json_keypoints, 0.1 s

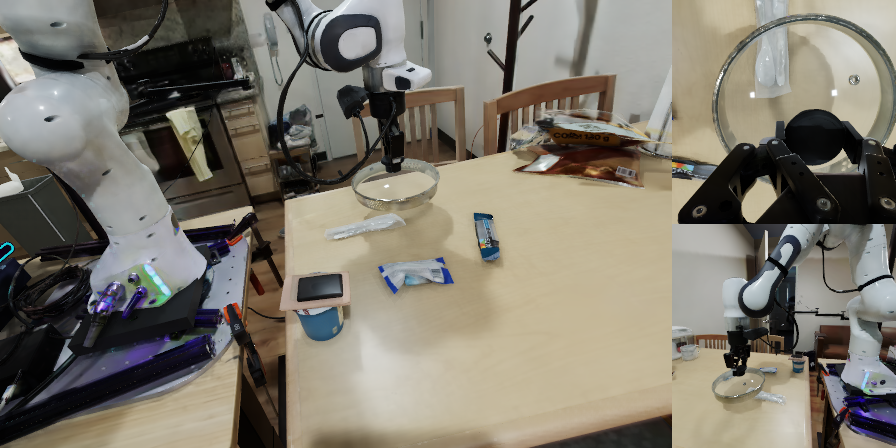R 515 127 144, 1 3 -100, 7 100 3, 55. Camera 316 -581 475, 5 84 -54, 97 -17 -17
{"arm": {"points": [514.2, 122.7, 263.7, 512.6, 89.3, 142.5, 518.0, 164.0, 145.0]}}

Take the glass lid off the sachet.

{"arm": {"points": [553.8, 139.6, 253.6, 553.0, 122.8, 133.5, 555.5, 157.7, 133.7]}}
